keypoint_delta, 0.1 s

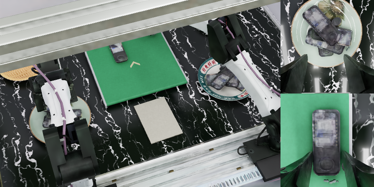R 23 1151 1203, -22 71 67, 94 -1 33, 47. L -254 1062 774, -19 83 53, 94 0 34, 64. Camera 1198, 0 80 61, 100 0 0

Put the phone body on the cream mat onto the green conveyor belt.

R500500507537494518451495489 L500500500504499502496499499
